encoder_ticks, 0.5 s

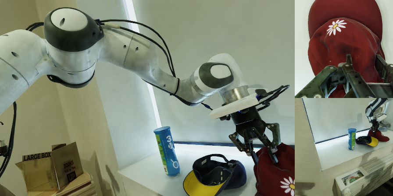R joints -7 50 -28 -80 6 119 -22, 594 -379 107, -23 -18 -96, 15 96 -22, 43. Camera 40 -449 354, 79 61 2, 59 -77 -25
1965,2613,1729,1143,2119,3402,1795,43

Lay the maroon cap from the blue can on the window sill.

1967,2639,1728,1162,2114,3430,1814,4
